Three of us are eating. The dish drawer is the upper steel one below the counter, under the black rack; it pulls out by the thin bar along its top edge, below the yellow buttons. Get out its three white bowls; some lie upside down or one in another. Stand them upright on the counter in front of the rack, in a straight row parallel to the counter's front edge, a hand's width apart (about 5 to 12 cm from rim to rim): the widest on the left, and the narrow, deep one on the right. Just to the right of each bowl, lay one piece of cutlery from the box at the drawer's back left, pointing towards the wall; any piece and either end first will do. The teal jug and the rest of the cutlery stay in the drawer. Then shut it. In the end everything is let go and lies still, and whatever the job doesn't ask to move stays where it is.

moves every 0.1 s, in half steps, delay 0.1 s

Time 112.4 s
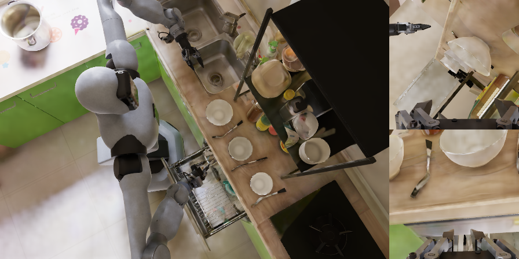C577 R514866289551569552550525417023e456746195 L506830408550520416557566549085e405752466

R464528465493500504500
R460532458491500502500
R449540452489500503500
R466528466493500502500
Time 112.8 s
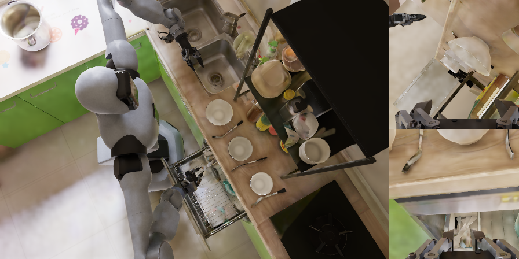C577 R507872281550573548550521416023e459742197 L506830408550520416557566549085e405752466

R463528469495500503500
R457534461492500500500
R446542456489502501500
R462530473493502502500
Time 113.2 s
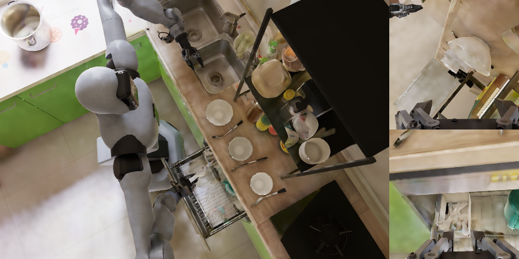C577 R499877274550575544550516415023e460743197 L506830408550520416557566549085e405752466

R462530473495500503500
R455536467493500502500
R445544460491502504500
R461528475
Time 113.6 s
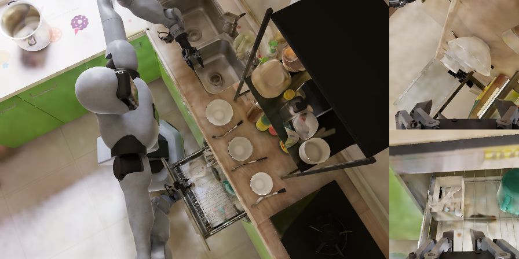C577 R491884267550577540550512414023e459747196 L506830408550520416557566549085e405752466

R460530472495500503500
R455536467492500500500
R445544460491502502500
R459530474
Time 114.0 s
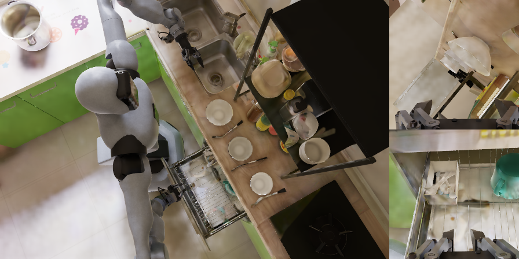C577 R483890261550579536550508414023e457751194 L506830408550520416557566549085e405752466

R462530473493500502500
R455534467491500502500
R442542461491502502500
R460530472
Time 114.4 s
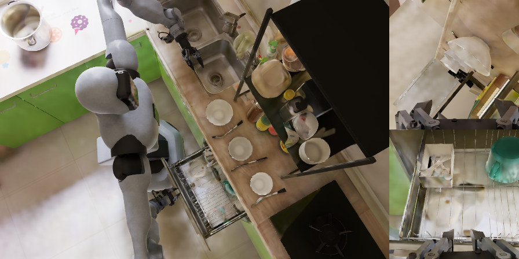C577 R475897255550581532550504413023e453756193 L506830408550520416557566549085e405752466

R461534475495500503500
R461542468493500502500
R452548464491502502500
R478552481494500500500
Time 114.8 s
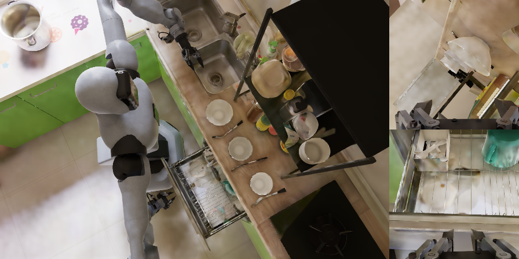C577 R467904250550582528549500413023e447763192 L506830408550520416557566549085e405752466

R502558499
R531544509
R537534510
R534518514
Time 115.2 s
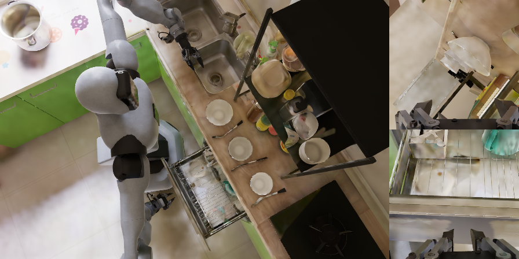C577 R469914251548583528550500413023e440770191 L506830408550520416557566549085e405752466

R528508512
R527502514
R529502516
R544498523
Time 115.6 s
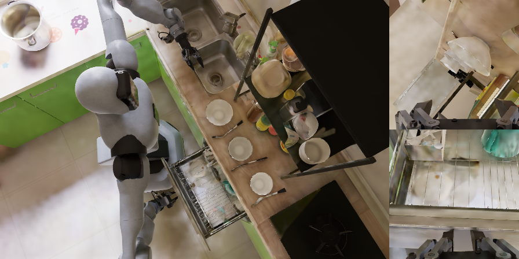C577 R473916252547584527550499413023e438773191 L506830408550520416557566549085e405752466

R560494531
R577490538502500494500
R586490543504500493500
R567490533505502491500
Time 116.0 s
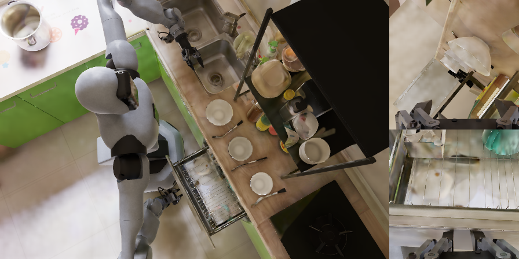C577 R483916258547584527550499413023e437777192 L506830408550520416557566549085e405752466

R566490533505502491500
R565496535504500493500
R562496530504500493500
R572490533505500491500
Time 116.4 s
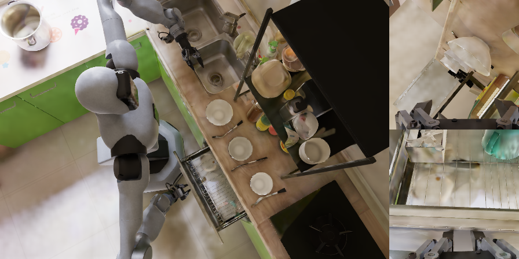C577 R494916263551581528549500413023e435783193 L506830408550520416557566549085e405752466

R578490534505500491500
R572490533505500491500
R572490533505500491500
R576492534505500491500
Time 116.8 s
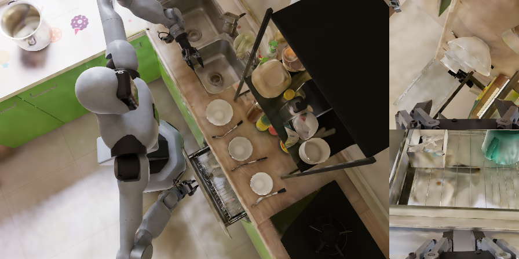C577 R506916270553579530550500413023e434790195 L506830408550520416557566549085e405752466

R569492530505502491500
R570490530505502491500
R574492533502500492500
R569492530502500492500
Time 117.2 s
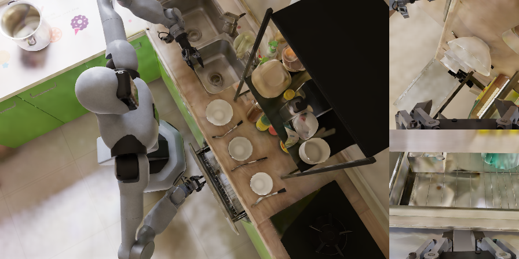C577 R518916276556577532550500413023e434799198 L506830408550520416557566549085e405752466

R572488531505500491500
R570490530505500491500
R567490527504502493500
R543492516502502494500
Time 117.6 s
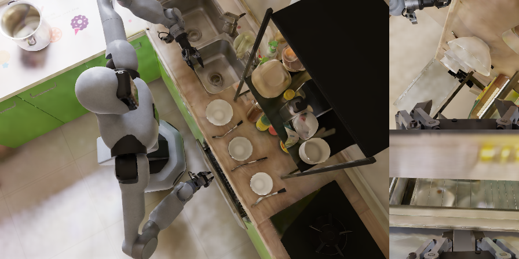C577 R528916281559574533550500413023e435806202 L506830408550520416557566549085e405752466

R536492512
R534496514501500496500
R533494515
R532492513504500495500
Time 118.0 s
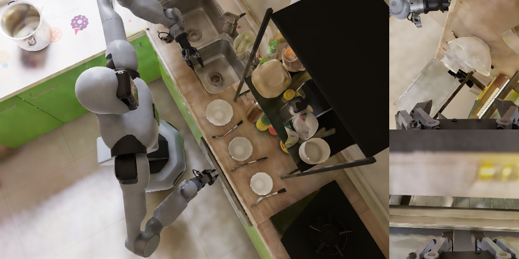C577 R535915284560572534549499413023e437811204 L506830408550520416557566549085e405752466

R526494511
R522494510
R519494507
R517494507
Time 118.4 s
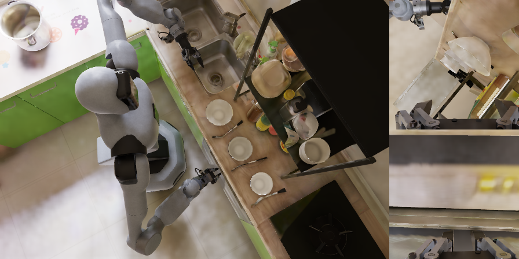C577 R538915285561571534549500413023e438813206 L506830408550520416557566549085e405752466

R517494507
R517494507
R517494507501500496500e495512509
R513494506e494510507
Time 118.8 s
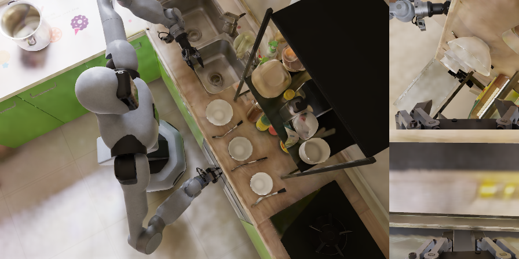C577 R540915286561571535550499413023e439814206 L506830408550520416557566549085e405752466

R510494503
R506496502
R506496502
R506496502
R506496502
R504496501
R504496501
R504496501
R502496501
R473476486501500498509
R442454471501500498509
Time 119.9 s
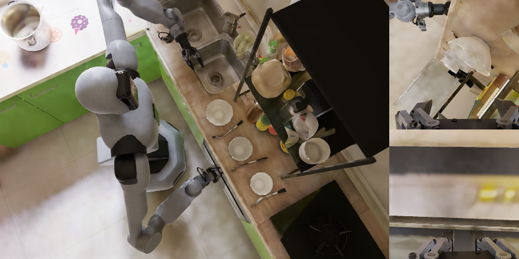C577 R539913286563569535549499413026e437811205 L506830408550520416557566549085e405752466

R425448464499500502535
R414456466501498504530
R414456466499498504540
R413458463498500506534
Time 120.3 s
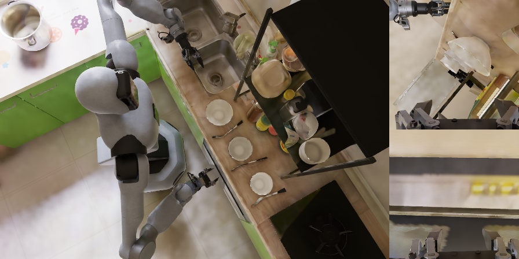C577 R526901278564568535549499413066e434796197 L506830408550520416557566549085e405752466

R443478482499498504523
R472502494499498504509
R488508497
R489510495
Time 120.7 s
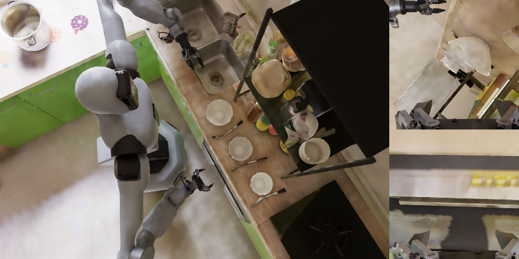C577 R520897276564568535549499413089e435785193 L506830408550520416557566549085e405752466

R487510496
R487510496
R491508495
R495506496
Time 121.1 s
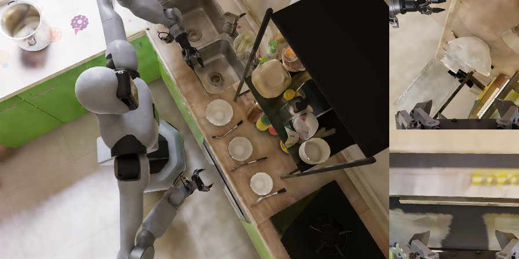C577 R520897276563569535549500413089e435785193 L506830408550520416557566549085e405752466

R496504499
R496502499
hold
hold
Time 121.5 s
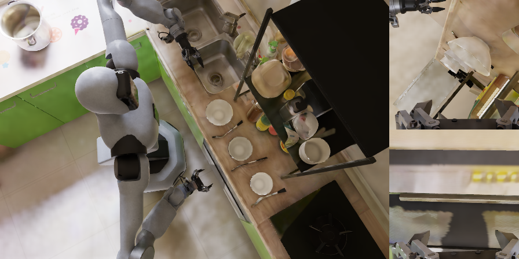C577 R519898275563570535549500413089e435785193 L506830408550520416557566549085e405752466

hold
hold
hold
hold
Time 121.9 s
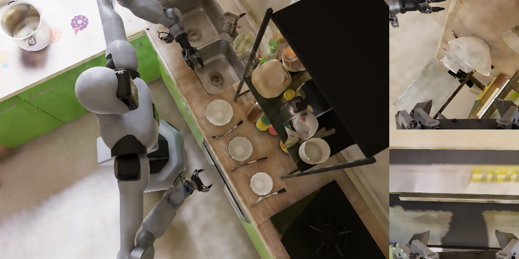C577 R519898275563569535549500413089e435785193 L506830408550520416557566549085e405752466

hold
hold
hold
hold
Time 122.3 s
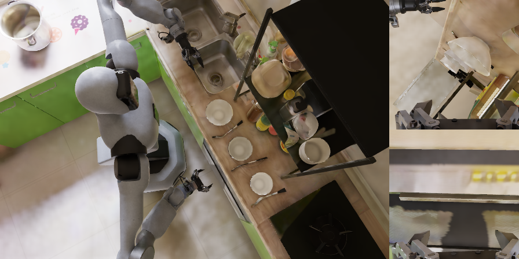C577 R519898275563569535549500413089e435785193 L506830408550520416557566549085e405752466

hold
hold
hold
hold
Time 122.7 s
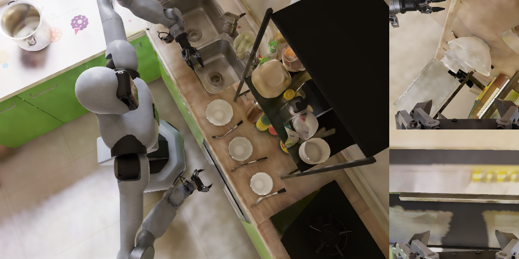C577 R519898275563569535549500413089e435785193 L506830408550520416557566549085e405752466

done
